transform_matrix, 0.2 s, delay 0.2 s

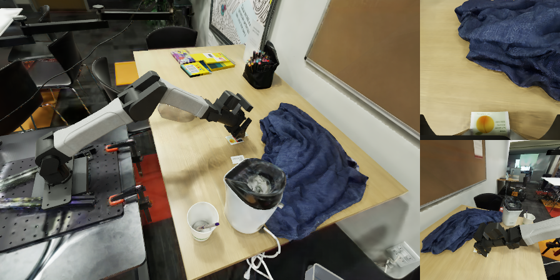R 672 71 35, 82 5 -57, 7 -100 0, 54. Camera 252 -480 662, 31 62 -72, 92 -38 7
matrix: 0.571 0.065 0.819 0.672 0.036 -0.998 0.054 0.071 0.820 -0.001 -0.572 0.035; gripper: 0.054

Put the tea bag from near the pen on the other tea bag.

matrix: 0.556 0.062 0.829 0.675 0.034 -0.998 0.052 0.070 0.831 -0.001 -0.557 0.046; gripper: 0.051
